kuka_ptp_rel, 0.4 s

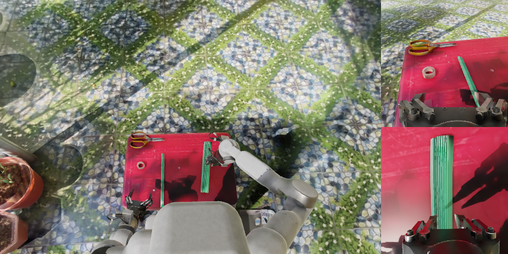R joints -17 48 -43 82 130 -41 50, 444 -143 30, 2 24 -97, -9 -97 -24, 31. L joints 113 -72 -27 -123 -13 16 -3, 291 208 113, 79 -13 -60, -15 -99 2, 88. Camera 59 -16 1387, 42 -2 -91, -2 -100 1

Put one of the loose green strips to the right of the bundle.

R: PTP_REL {A1 0.56, A2 0.02, A3 -1.22, A4 -0.26, A5 -0.07, A6 0.55, A7 -0.80}
R: GRIP(30.6)
